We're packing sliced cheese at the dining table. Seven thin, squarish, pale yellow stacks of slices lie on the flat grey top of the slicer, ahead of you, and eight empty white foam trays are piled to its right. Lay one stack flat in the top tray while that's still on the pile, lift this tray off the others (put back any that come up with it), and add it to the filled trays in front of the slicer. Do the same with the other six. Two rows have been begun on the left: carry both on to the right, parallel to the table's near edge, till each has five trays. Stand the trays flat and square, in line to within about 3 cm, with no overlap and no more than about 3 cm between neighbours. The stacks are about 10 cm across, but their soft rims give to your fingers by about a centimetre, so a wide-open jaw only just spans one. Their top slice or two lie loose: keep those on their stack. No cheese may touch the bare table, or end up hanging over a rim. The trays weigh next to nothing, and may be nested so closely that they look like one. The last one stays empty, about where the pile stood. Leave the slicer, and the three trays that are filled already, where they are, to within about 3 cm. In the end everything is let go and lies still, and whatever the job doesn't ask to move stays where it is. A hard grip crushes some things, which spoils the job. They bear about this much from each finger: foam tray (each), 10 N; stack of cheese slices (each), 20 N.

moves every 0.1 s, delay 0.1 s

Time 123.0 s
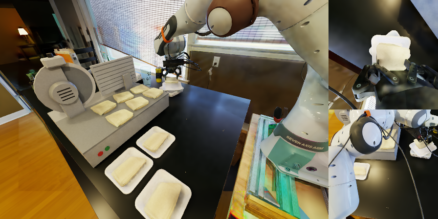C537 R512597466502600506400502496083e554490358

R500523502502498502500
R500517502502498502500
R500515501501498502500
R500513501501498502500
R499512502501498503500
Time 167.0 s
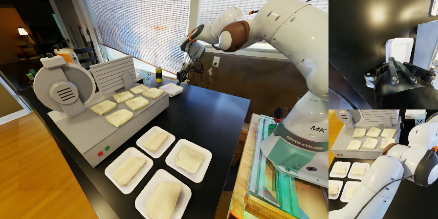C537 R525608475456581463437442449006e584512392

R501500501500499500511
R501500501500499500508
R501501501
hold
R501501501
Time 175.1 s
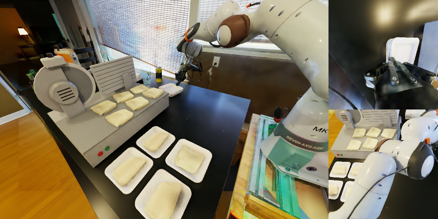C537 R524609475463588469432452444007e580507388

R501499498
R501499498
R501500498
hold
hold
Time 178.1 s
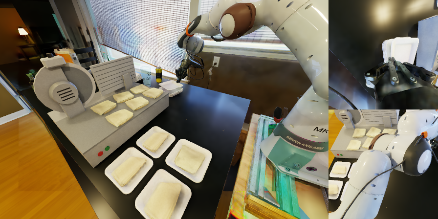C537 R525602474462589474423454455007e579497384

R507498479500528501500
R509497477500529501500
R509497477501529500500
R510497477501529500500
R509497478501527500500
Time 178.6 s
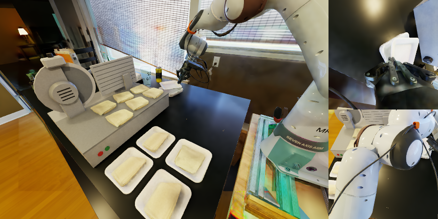C537 R527602470457589486413455480007e577486377

R509497479501525500500
R508498484501518500500
R507499488501513500500
R506499492501510501500
R505502496502507501500
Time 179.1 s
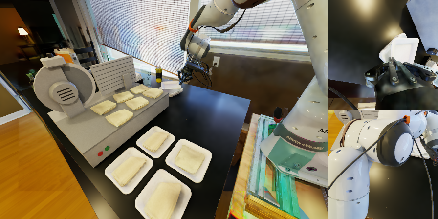C537 R528601464456590496410456501007e577478370

R504505498502505501500
R502507499502504500500
R501509500502503501500
R500509501503503501500
R500508502503503501500
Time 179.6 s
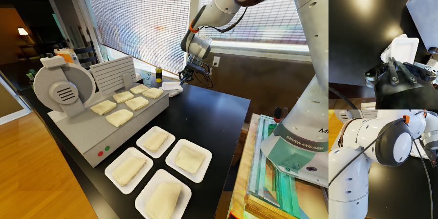C537 R529603463455589496411455504007e577477369

R500507503503502500500
R499506503503502500500
R499506503503501501500
R499506503503502501500
R499505502
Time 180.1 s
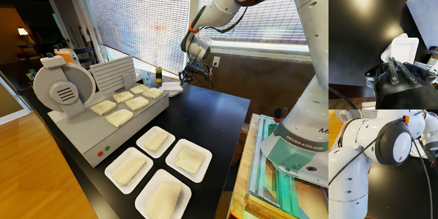C537 R529603463455589498411455505007e577477369

R500504502
R500503502
R500501502
hold
hold
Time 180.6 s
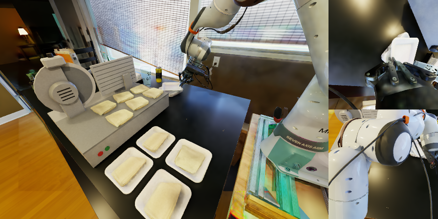C537 R529604463455589500411455505007e576477369

hold
R500499501500499500510
R501499501500500500510
R503493501500500500507
R506488501
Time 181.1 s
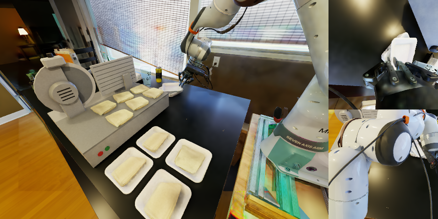C537 R529604463455589500411455504017e577477369

R509475501
R512463500499501499500
R510444497498503497540
R507430492496505495540
R493429474495507493540
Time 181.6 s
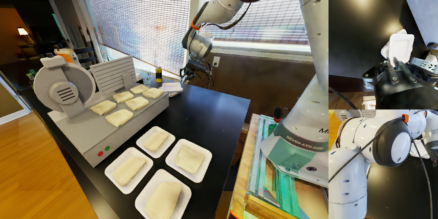C537 R532594468456590503410456505029e578473365

R481434457494509492540
R474456445494509492540
R473477440494509493540
R477492444495508493530
R489499459497507494520
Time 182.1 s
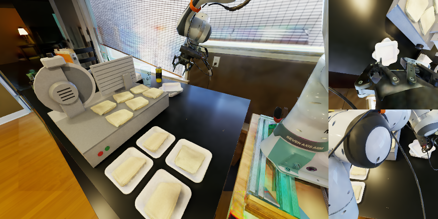C537 R521577456461592503409462514073e580464354

R491500462498507494511
R489498463498507494500
R484496459498507494500
R487495465498506495500
R486494463498506495500
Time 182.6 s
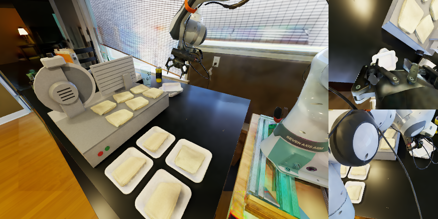C537 R511579442467594502408467520088e578461347

R486495463498507495500
R483495460498508494500
R487495466499506495500
R486495465499506495500
R486496465499507495500
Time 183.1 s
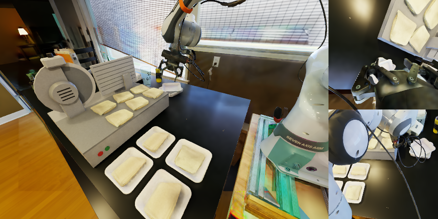C537 R502579430471596502407472525088e576460342

R484496462499508494500
R488495468499507495500
R486495467499506495500
R485495466499507495500
R483496463499507495500
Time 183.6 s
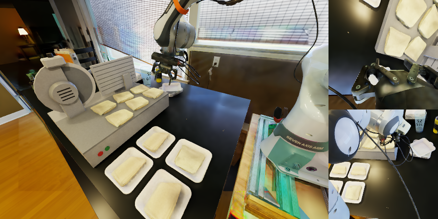C537 R493579418476597503408476531088e574459337

R487496469499506495500
R486496468499506495500
R486496469499507494500
R482496466499508494500
R486496472499507494500
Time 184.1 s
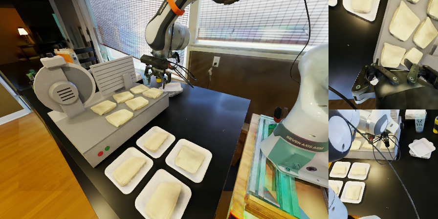C537 R484579406479598503409480536088e572459332

R484496471499507494500
R483496472499507493500
R479497469499507492500
R483498476499506493500
R481500476500506492500
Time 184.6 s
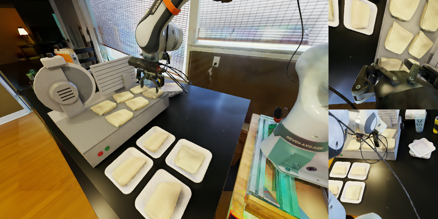C537 R475578392482598502410483541088e570460328

R481501475500507492500
R477501472500508491500
R482500478500507492500
R480500477500507492500
R479500476500507492500
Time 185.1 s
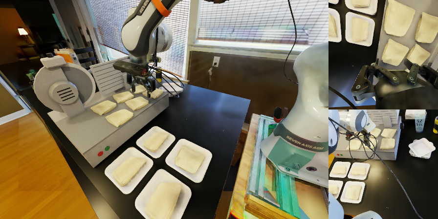C537 R467579382486599501412487545088e566462324

R476500472500507492500
R480500478501506492500
R479500476501506492500
R481500478501507492500
R481500479501507492500
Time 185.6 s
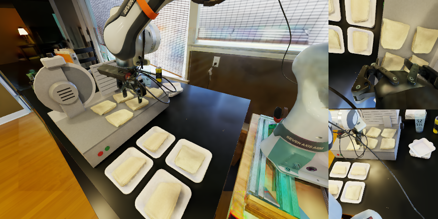C537 R457579370491600499414493550088e561466320

R483499481501506493500
R487499486502505493500
R490499490502505494500
R492499492502505494500
R494499494502505494500
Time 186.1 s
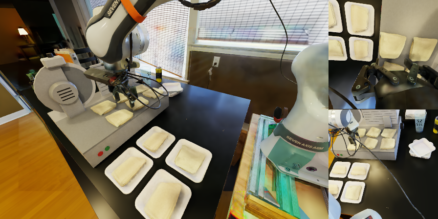C537 R451579363494600499415495553088e557469318

R496498495502504495500
R496498495502504495500
R497498495501504495500
R497498494501504495500
R499498496501504495500
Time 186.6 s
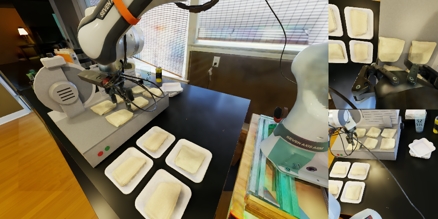C537 R448579361495600499416497554088e555471317

R500498498502503495500
R502498500502503496500
R503498500502503496500
R504498501502503496500
R504498501502503496500
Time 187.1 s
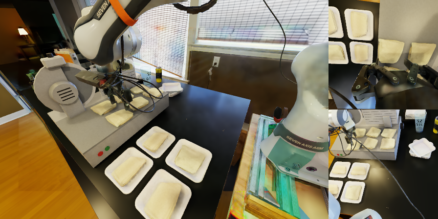C537 R448579359496600499416497555088e554472317

R503498502502502497500
R502498502501502498500
R501499502
R501500502
hold
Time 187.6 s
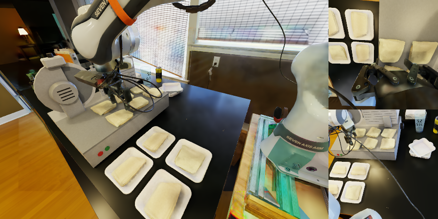C537 R448579360499600500418499557088e554473317

hold
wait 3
R501509503
R502518506500499500500
R502527509
R502533511
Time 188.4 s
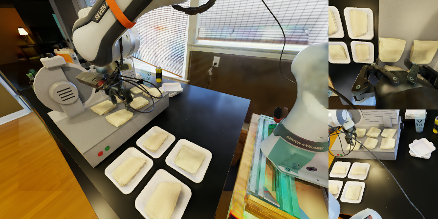C537 R449581360501600501418500557088e553474317

R499531509
R498526506499497503500
R496519501498497504500
R495514498497497504500
R496510497497498504500
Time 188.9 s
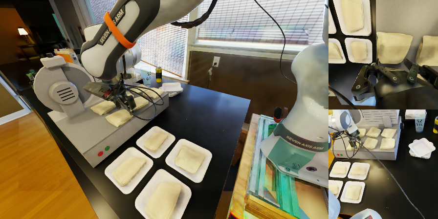C537 R450591364503600503418501557088e550478317

R496508498497498504500
R493506494497498504500
R491505491497498504500
R488504487497498504500
R486504486497499504500
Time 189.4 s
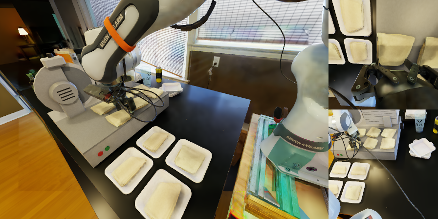C537 R450592362503600503418501557088e549478316

R487503489497499504500
R487503490497500504500
R488503490497500504500
R488503490498500503500
R488503489498500503500
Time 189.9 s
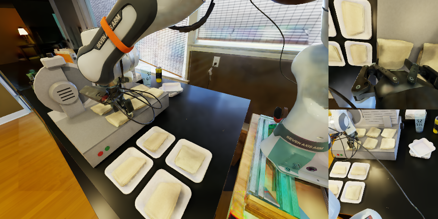C537 R448592360502600502417501556088e549479316

R488503488498501503500
R489503488498501503500
R491503490497501503500
R492502493497501503500
R494503494497501502500
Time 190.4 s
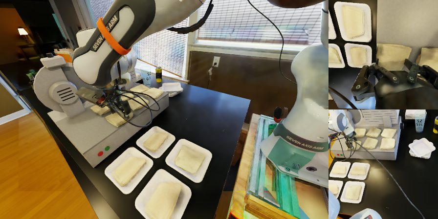C537 R446592357502600503417500555088e548480315

R494503495497501502500
R495503495497501502500
R495502495497501502500
R496502496498501502500
R497501498
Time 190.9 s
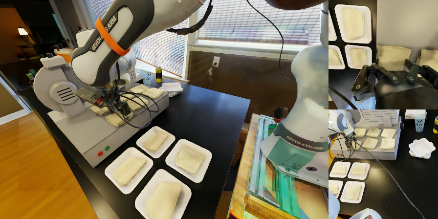C537 R445592356501600501417500556088e548480315

R498501500
R498501501
R499500501
hold
hold
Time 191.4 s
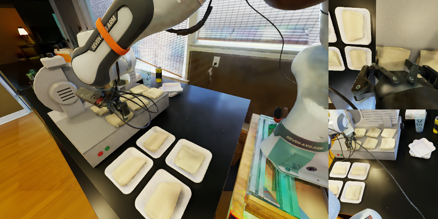C537 R444593356500600500417500556088e548480315

hold
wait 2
R501500500500499500495
R501500500500499500495
hold
hold
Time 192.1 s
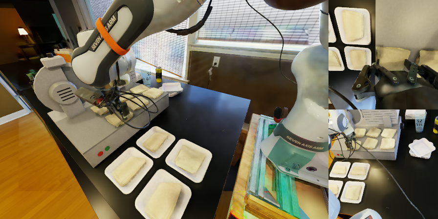C537 R444593356499600500417499556084e548480315

hold
hold
hold
hold
hold
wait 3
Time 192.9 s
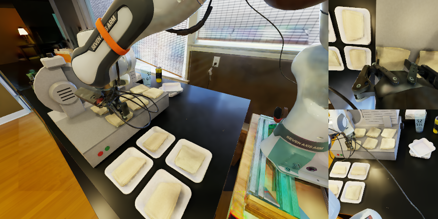C537 R444593356499600500417499556084e548480315

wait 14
R502498500
R501495500
R501489500
R501482500
R502468502
R503456504
R508454507
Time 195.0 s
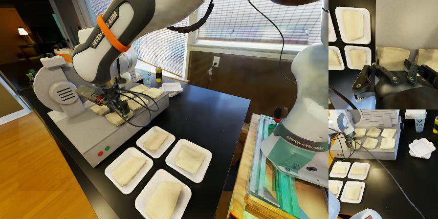C537 R444589357498600500417498556084e549478316

R512458510
R512470508
R509482504
R506490500
R503493498
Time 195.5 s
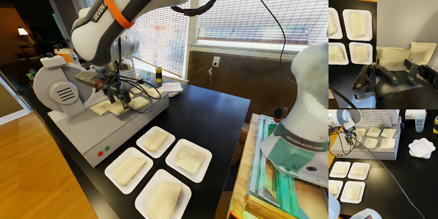C537 R447580360497600499418498557084e553474317

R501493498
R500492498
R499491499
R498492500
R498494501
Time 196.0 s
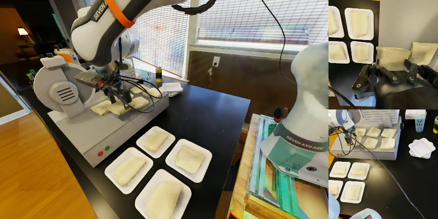C537 R448579359499600500417499555084e553473316

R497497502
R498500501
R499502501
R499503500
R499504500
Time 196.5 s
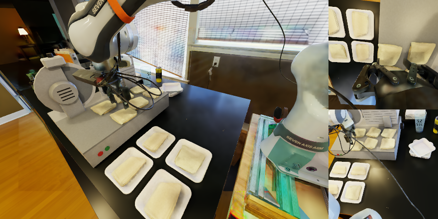C537 R448577359499600500417499555083e554473316

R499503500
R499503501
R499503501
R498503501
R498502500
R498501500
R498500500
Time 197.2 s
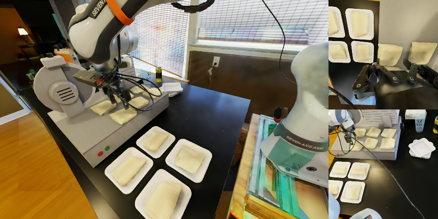C537 R448578359500600500417500556083e553473316

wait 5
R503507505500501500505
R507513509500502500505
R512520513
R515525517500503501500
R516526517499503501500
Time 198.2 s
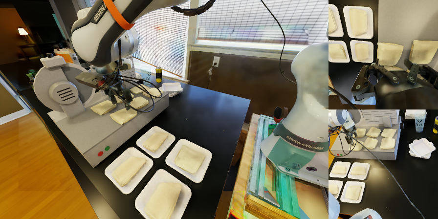C537 R449582362501600501418500557088e552474317

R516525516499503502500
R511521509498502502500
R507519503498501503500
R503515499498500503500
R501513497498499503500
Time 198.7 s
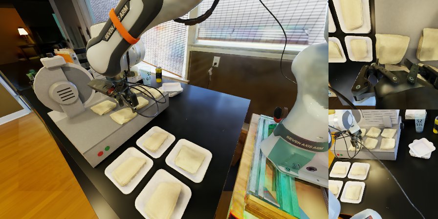C537 R453590367502600503420500560088e551476318

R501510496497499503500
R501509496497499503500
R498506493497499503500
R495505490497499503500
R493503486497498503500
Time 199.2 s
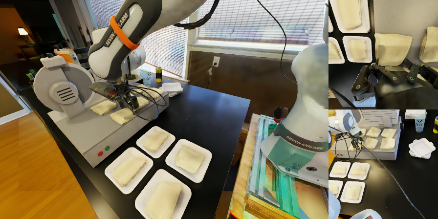C537 R453592366502600503420500560088e550477317

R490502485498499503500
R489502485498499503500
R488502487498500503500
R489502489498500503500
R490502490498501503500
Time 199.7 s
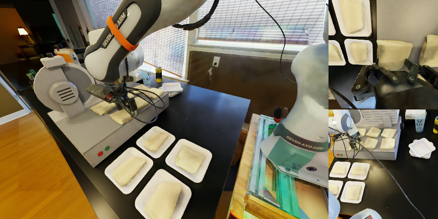C537 R451592362502600502419500559088e550477316

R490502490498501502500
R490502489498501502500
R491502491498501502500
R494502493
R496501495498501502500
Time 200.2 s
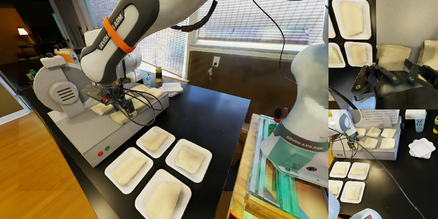C537 R449592360501600503419499559088e549478315

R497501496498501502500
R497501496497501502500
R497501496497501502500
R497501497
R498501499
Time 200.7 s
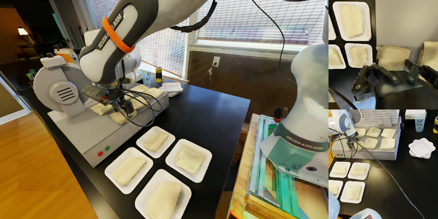C537 R448592359500600501420500560088e549478315

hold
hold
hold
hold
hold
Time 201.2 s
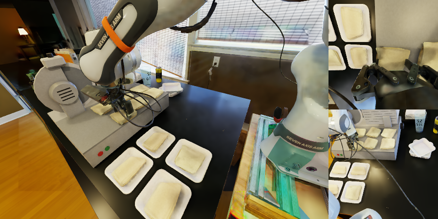C537 R448593359499600500420499560088e549478316

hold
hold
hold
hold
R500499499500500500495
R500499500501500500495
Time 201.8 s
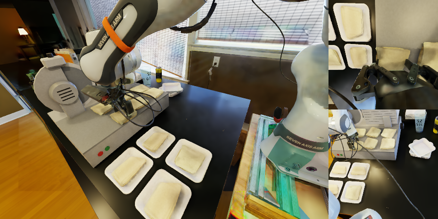C537 R448593359499600500420499559087e549478316

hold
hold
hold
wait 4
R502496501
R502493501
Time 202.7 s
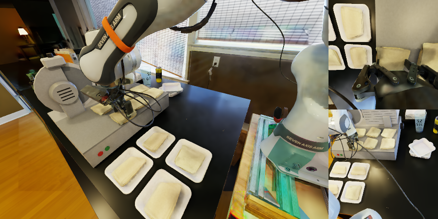C537 R447593359499600500419499559084e549478316

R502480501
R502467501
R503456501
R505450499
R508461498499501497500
